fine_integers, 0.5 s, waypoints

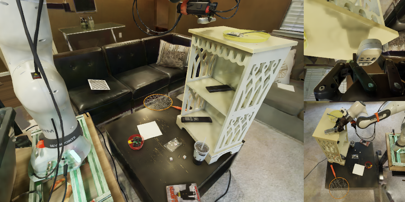R 765 99 801, 69 22 -69, -31 95 0, 46. Camera 82 -498 900, 42 70 -58, 85 -52 -1
76505,9921,80140,-3645,23101,1585,4565

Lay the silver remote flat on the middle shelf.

66608,8154,80309,-3131,22941,1108,601
